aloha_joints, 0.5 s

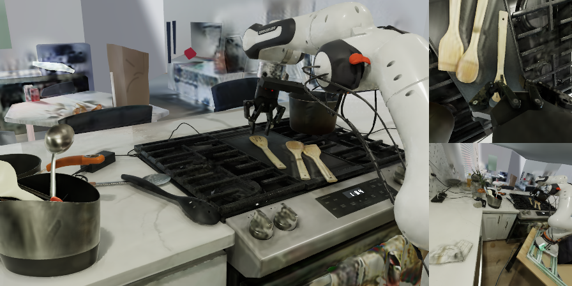R joints -53 42 -7 -60 17 98 -3, 446 -588 88, 12 16 -98, 84 50 19, 44. Camera 211 624 459, 29 -90 -32, -95 -31 0
[-0.929, 0.737, -0.114, -1.045, 0.298, 1.703, -0.051, 0.52]

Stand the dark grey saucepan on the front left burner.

[-0.926, 0.594, 0.021, -1.185, 0.540, 1.612, -0.049, 0.52]
